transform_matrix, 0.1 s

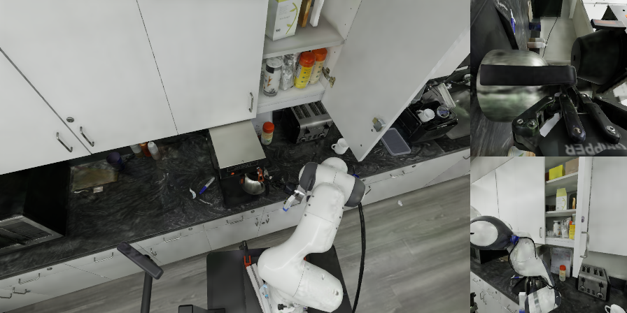R 550 -21 194, 50 87 3, -2 -3 100, 13. Camera -89 198 1412, 55 -4 -84, -7 -100 0
matrix: -0.866 -0.015 0.499 0.550 0.500 -0.028 0.866 -0.021 0.001 0.999 0.032 0.194; gripper: 0.013

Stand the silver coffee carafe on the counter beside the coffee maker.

matrix: -0.757 0.002 0.654 0.558 0.654 -0.001 0.757 -0.089 0.003 1.000 0.000 0.200; gripper: 0.000
